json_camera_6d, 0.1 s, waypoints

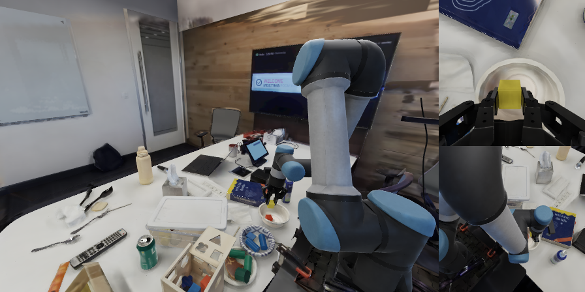R 265 284 900, -11 93 35, 99 8 11, 28. Camera 684, 1 -93 -36
{"arm": {"position": [0.265, 0.284, 0.900], "rotation": [-0.078, -0.356, 0.931, 0.990, 0.079, 0.113], "gripper": 0.028}}

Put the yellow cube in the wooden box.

{"arm": {"position": [0.267, 0.253, 0.886], "rotation": [-0.080, -0.358, 0.930, 0.991, 0.071, 0.113], "gripper": 0.000}}
